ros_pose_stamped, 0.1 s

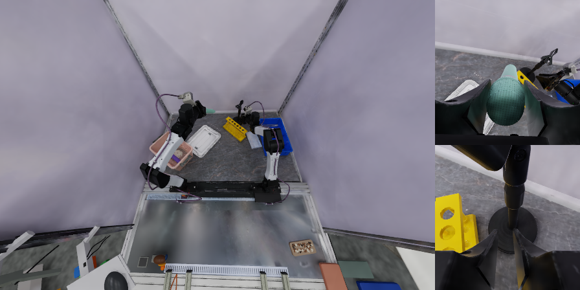R 593 -156 106, 83 49 -25, 50 -86 -4, 22. L 419 147 394, 97 -17 -16, -10 -93 35, 45. Camera -164 12 955, 49 4 -87, 1 -100 -4
right_pose: {position: {x: 0.5934, y: -0.1562, z: 0.1062}, orientation: {x: -0.766, y: -0.194, z: -0.588, w: 0.173}}
right_gripper: {position: 0.0219}
left_pose: {position: {x: 0.4187, y: 0.1470, z: 0.3943}, orientation: {x: 0.758, y: 0.072, z: 0.625, w: 0.170}}
left_gripper: {position: 0.0446}

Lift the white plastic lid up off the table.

right_pose: {position: {x: 0.5813, y: -0.1532, z: 0.1404}, orientation: {x: -0.766, y: -0.161, z: -0.598, w: 0.168}}
right_gripper: {position: 0.0222}
left_pose: {position: {x: 0.3954, y: 0.1814, z: 0.3779}, orientation: {x: 0.794, y: 0.118, z: 0.575, w: 0.155}}
left_gripper: {position: 0.0000}
